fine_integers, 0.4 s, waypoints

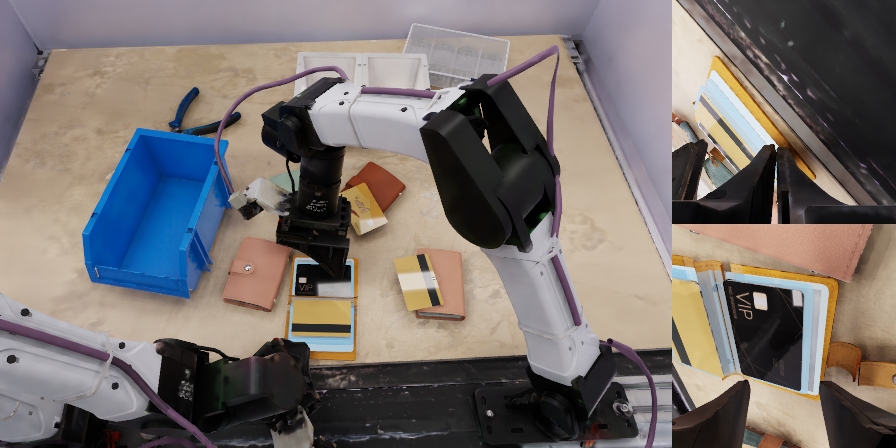R 233 -26 33, -37 14 -92, 92 -8 -38, 48. L 92 24 16, 32 -57 -76, -37 66 -65, 0. Camera -119 -15 702, 53 -2 -85, -4 -100 0
23254,-2594,3319,-20590,-18549,2570,4809,9195,2404,1637,-7052,26940,-10027,0

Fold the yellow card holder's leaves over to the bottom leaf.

23055,-2408,3511,-19558,-17705,3477,4804,9129,2792,1335,-7078,27108,-9747,0
